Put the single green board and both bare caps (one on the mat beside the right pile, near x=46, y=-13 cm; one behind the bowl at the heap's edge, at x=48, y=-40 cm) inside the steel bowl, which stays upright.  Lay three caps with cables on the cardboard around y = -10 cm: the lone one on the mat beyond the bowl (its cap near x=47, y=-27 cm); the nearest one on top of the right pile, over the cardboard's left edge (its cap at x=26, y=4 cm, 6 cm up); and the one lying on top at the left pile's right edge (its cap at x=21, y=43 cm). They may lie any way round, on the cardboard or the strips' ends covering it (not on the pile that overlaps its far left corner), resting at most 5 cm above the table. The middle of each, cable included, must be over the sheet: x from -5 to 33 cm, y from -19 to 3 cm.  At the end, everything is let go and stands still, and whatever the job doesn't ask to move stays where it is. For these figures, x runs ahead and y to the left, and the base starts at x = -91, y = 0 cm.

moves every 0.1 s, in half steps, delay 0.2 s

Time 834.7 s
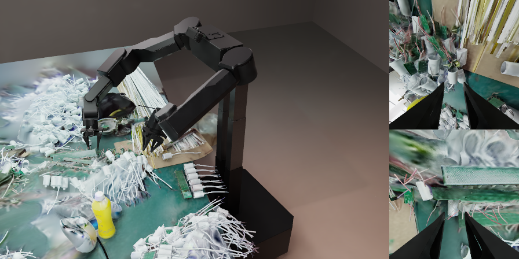C535 R383793628502591458402494482037e410708705 L447782611462587469581548533037e479701560

R509508512491500516500 L495526501
R514508508489498515500 L498528492
R512506507490500513500 L496526491
R510504510491500511500 L499526493
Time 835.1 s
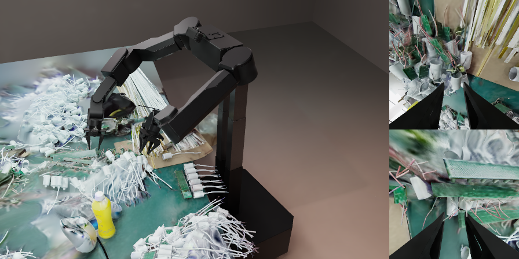C535 R382796630491587452403481484037e411710711 L444784611461587469581548534037e480704560

R507502508492500509500 L500526496e513530498
R504500509496500507500 L500526496e515532497
R501498507 L502526497502496497500
R501496507 L499520495
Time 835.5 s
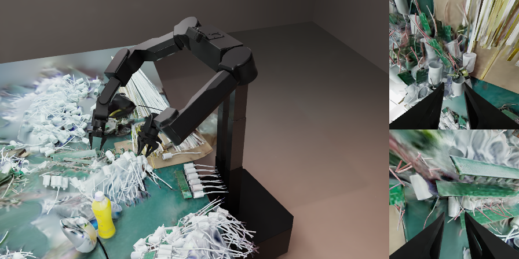C535 R384797630484584448405473486037e412712714 L442788610461587469581548533037e481706560

R498498508 L498516499
R498498508 L502516501
R498498508 L500512500
R498498508 L502510501e506516501
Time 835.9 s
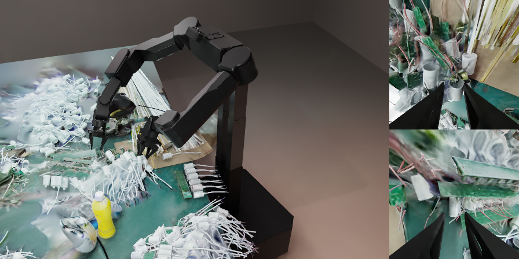C535 R384797630484584448405472485037e413712715 L442790609462587469581548534037e482708560

L502508501499498497495e506516501
L502508501501498498495
L500506500500498500490
L501504498500498500490
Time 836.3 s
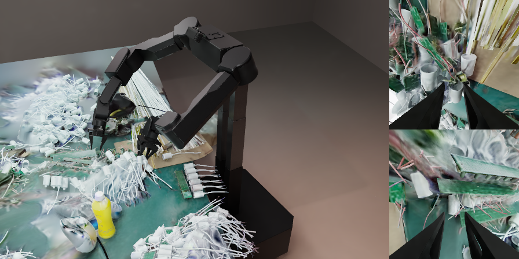C535 R384797631483584448405472486037e413712716 L442791609462587469582547533035e483710560

L499504497500498500490
L498502496498500499490
L498502496500500500495
L498502496500498500495
